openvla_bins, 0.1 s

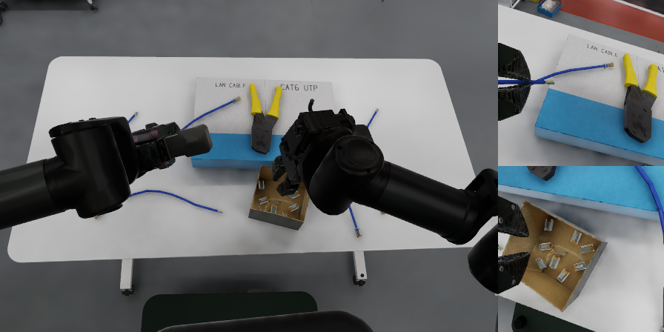R 65 40 809, -24 42 88, 25 90 -36, 20. L -165 -71 818, 14 -25 96, 25 94 21, 4. Camera 862, 6 -40 -92

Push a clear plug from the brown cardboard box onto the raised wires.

128 129 128 128 128 128 55 135 131 125 131 126 137 0
